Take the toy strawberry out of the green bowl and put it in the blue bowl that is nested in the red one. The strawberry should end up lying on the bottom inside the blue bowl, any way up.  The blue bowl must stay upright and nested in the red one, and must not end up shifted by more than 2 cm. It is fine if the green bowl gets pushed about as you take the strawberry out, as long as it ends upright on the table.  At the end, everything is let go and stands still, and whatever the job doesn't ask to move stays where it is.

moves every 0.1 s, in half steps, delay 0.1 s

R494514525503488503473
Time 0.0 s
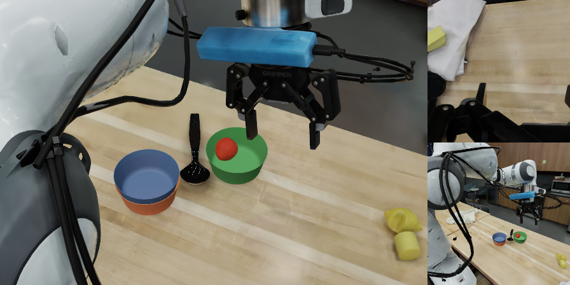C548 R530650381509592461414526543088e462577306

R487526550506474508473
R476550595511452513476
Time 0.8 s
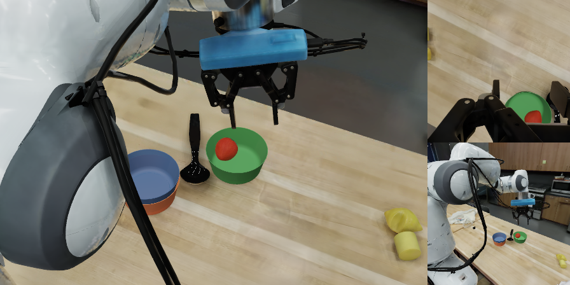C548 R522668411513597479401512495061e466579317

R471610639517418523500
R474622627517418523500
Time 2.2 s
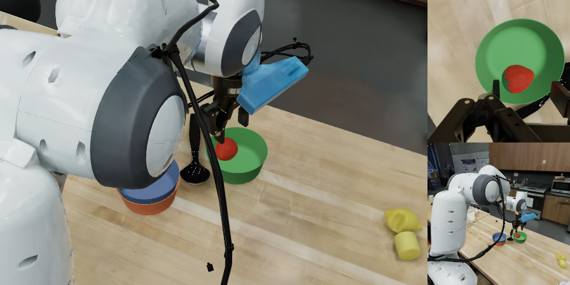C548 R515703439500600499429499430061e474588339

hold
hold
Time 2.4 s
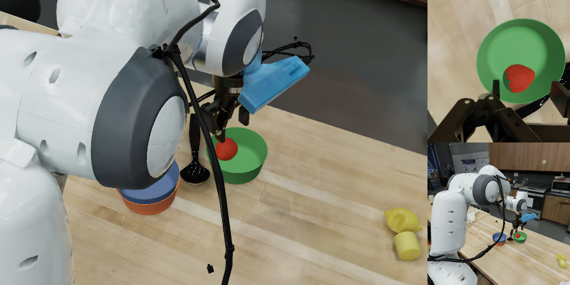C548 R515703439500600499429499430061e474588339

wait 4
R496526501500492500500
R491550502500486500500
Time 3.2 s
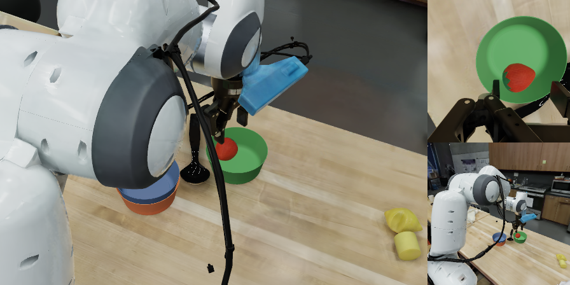C548 R514705440500600500431500427061e474589339

R498562500
R502558500
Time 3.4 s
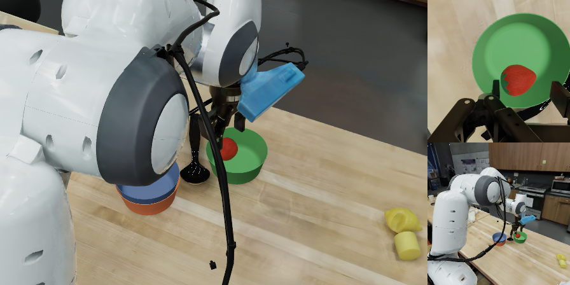C548 R514709440500600500433500426061e474589341

R502552500
R502546500
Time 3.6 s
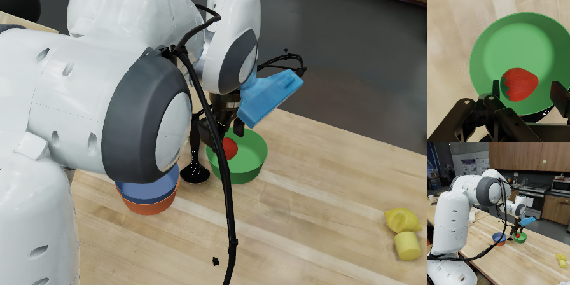C548 R514712440499600500433499425061e475591342

R502538500
R502534500
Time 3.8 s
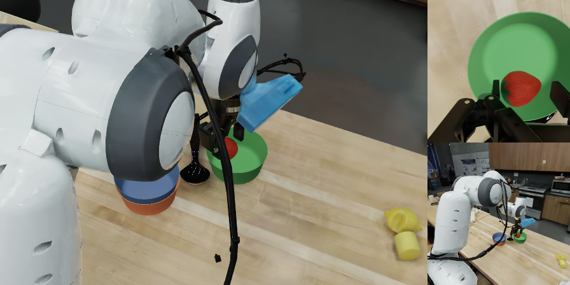C548 R514715440499600500433499425061e475591343

R502532500
R502532500
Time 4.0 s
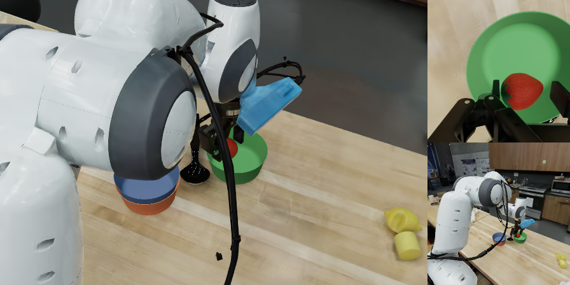C548 R514716440499600500433499425061e476592344

R502530499
R502526499
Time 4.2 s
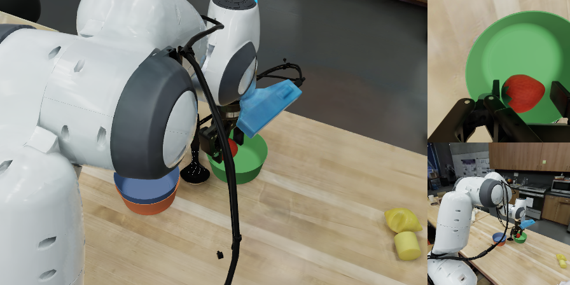C548 R514718440499600500433499425061e476592344

R502520499
R502514499
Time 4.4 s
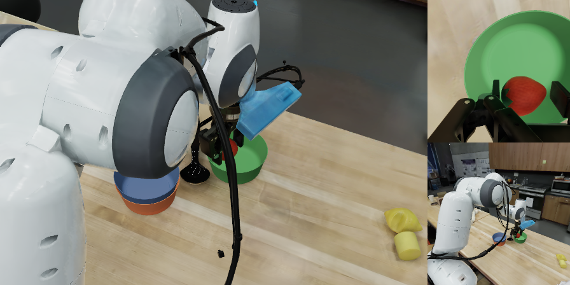C548 R514719440499600500433499425061e476593345

R502512499
R502512499
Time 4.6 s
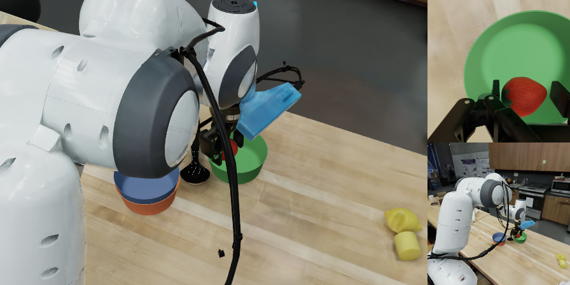C548 R514719440499600500434499425061e476593345

R502512499
R502510499
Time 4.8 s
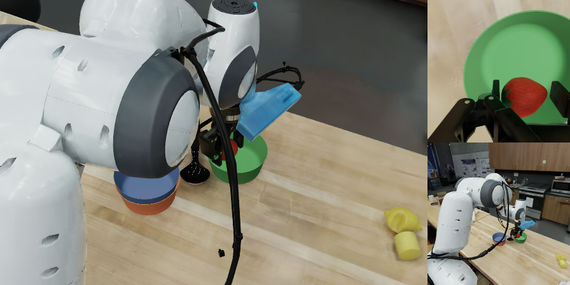C548 R514720440499600500434499425061e476593345

R502506499
hold
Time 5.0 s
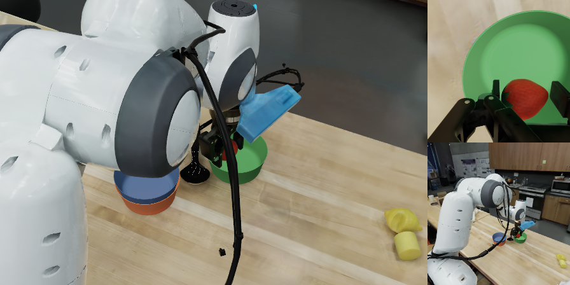C548 R514721440499600499434499425061e476593346

hold
hold
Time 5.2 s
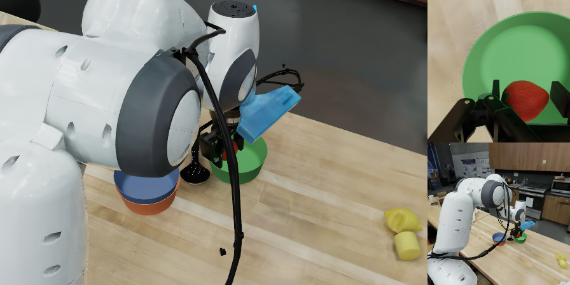C548 R514721440500600499434499425061e477594346

hold
hold
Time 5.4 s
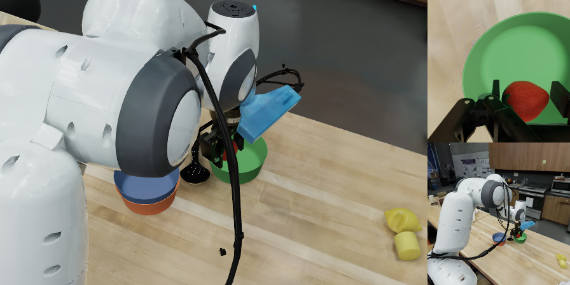C548 R514721440500600499434499425061e477594346

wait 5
R500496500500502500460
R500496500500502500460
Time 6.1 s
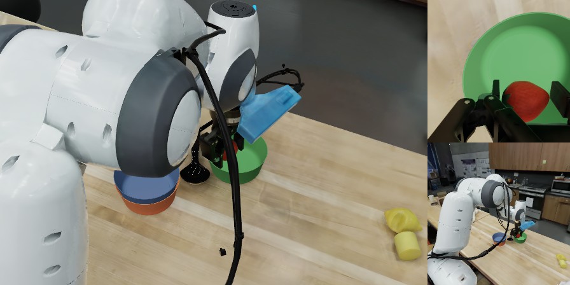C548 R514721440500600499434499425060e477594346

R500496500500502500460
R500498500500502500460
